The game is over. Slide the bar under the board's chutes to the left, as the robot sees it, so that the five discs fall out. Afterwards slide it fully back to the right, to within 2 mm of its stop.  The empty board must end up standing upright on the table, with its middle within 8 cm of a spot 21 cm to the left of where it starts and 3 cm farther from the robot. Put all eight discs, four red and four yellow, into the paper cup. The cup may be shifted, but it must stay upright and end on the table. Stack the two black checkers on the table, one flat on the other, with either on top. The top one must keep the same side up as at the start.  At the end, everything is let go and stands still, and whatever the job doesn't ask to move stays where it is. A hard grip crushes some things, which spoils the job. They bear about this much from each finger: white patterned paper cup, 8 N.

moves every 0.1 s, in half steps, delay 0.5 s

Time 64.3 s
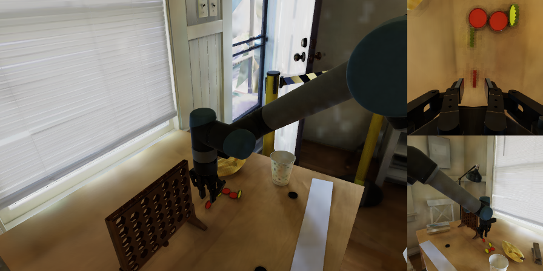C528 R495647411500600500580500440029

R503512499
R500508500
R500510500
R500510500
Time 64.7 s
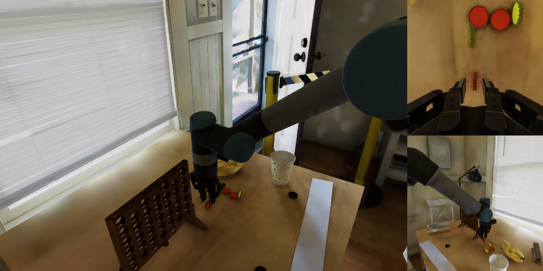C528 R494649411500600500580500440026

R500510500
R500506500
hold
hold
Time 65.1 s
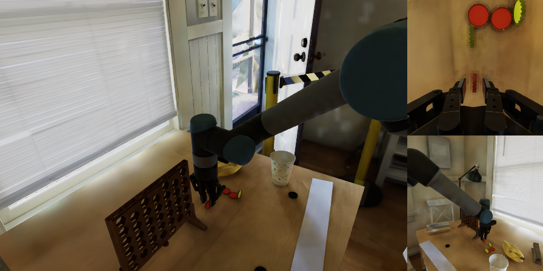C528 R495651411500600500580500440026

hold
hold
R501500498500500500474
R503500499500500500474
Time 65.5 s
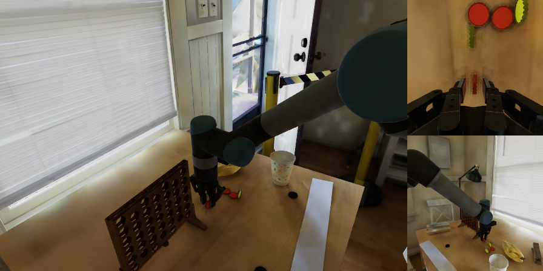C528 R494652411500600500580500440026

R501498498500500500475
R500496500500500500490
R500486500500500500494
R500476500500500500494
R499478502500500500494
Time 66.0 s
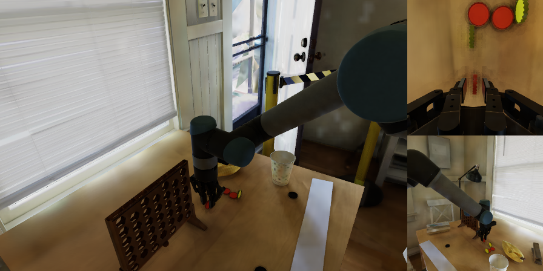C528 R495652411500600500580500440017

R497486501
R497492503
R497492501
R497492501
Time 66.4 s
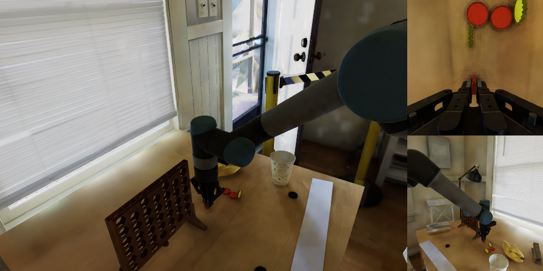C528 R495652411500600500580500440006

R497492501
R499494502
R499496502
hold
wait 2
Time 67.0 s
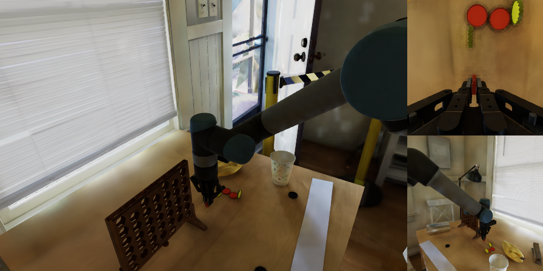C528 R495650411500600500580500440006

R526482525
R600438582
R701386641
R665410609
R702400604
R734396590
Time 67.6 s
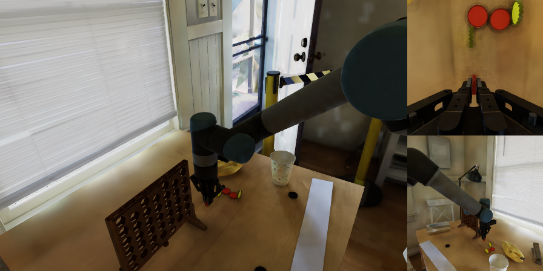C528 R495649411500600500580500440006

R709410576
R671432541
R614460519
R598466514
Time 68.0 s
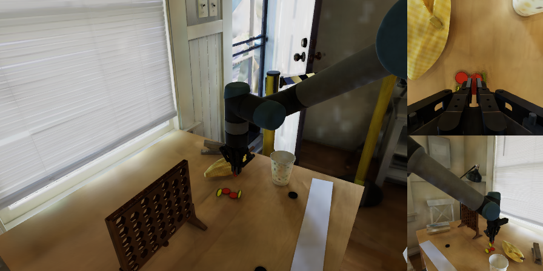C528 R522633430500600500580500440006

R527494502
R503504497
R501504498
R501504498
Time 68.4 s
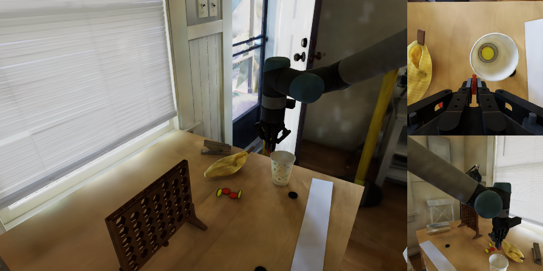C528 R556618442500600500580501440006

R501504498
R501504498
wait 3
R504514501
R505526504
R506534506
R508534509
R508532509
R508534509
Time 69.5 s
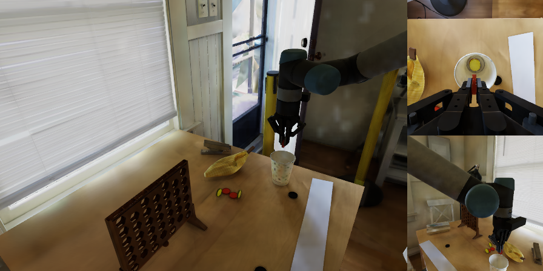C528 R564615444500600500580500440006

R508534509
R508526507
R505526504
R504528501
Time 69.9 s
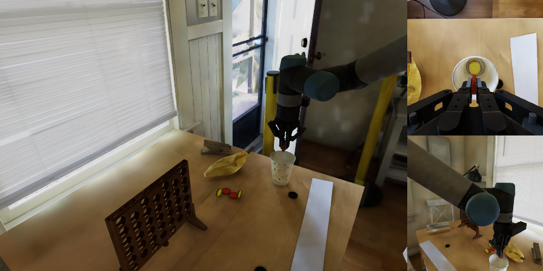C528 R565621445500600500580500440006

R502536501
R502536501
R502536501
R502530501
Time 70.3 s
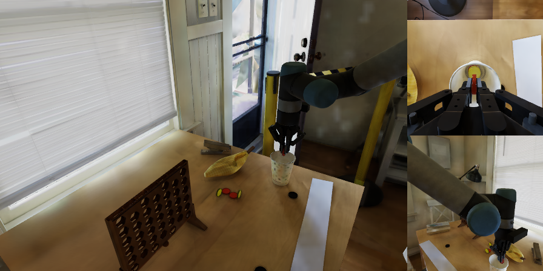C528 R565626446500600500580500440006

R502524501
R502516501500500500514
R502510501500500500507
R502504501500500500507
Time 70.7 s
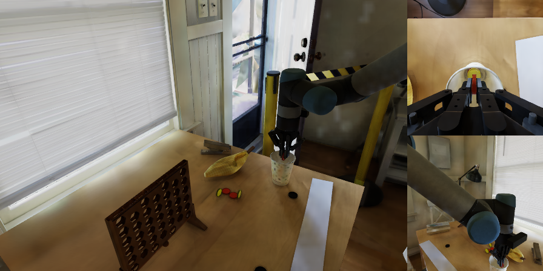C528 R566631446500600500580500440006

hold
R502490501
R500476500
R499466502
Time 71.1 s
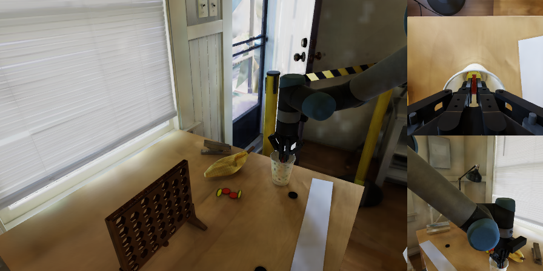C528 R566635446500600500580500440011

R499462504
R499460504
R499466504
R499466504
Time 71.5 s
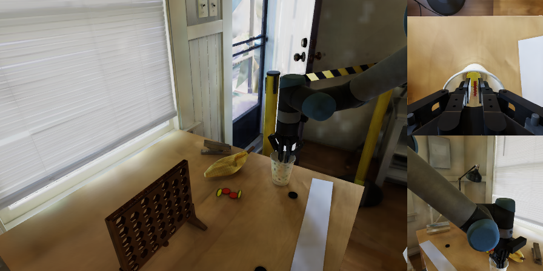C528 R566635446500600500580500440013

R499464504
R499456504
R498456506
R498456506
